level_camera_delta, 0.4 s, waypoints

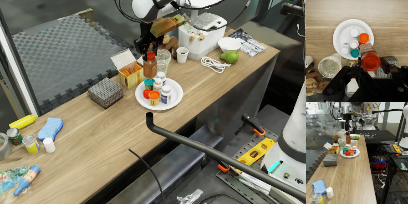R -15 667 935, -1 100 -2, -73 -2 -68, 43. Camera 912, 0 70 71, 100 0 0

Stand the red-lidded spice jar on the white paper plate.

R570471529502484499460
